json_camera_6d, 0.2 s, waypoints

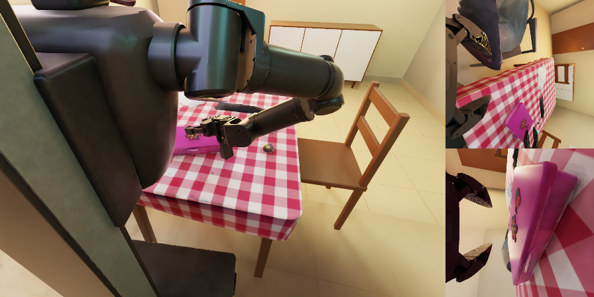R -129 -108 967, -62 -15 77, -75 42 -52, 85. L -632 -114 824, 45 1 90, 85 30 -43, 92. Camera 631, 0 -78 -63
{"right": {"position": [-0.129, -0.108, 0.967], "rotation": [0.242, 0.896, 0.371, -0.748, 0.416, -0.517], "gripper": 0.085}, "left": {"position": [-0.632, -0.114, 0.824], "rotation": [0.272, -0.955, -0.120, 0.853, 0.297, -0.429], "gripper": 0.092}}

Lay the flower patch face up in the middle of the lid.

{"right": {"position": [-0.024, -0.110, 0.947], "rotation": [0.214, 0.913, 0.346, -0.827, 0.358, -0.434], "gripper": 0.085}, "left": {"position": [-0.632, -0.114, 0.824], "rotation": [0.272, -0.955, -0.120, 0.853, 0.297, -0.429], "gripper": 0.092}}
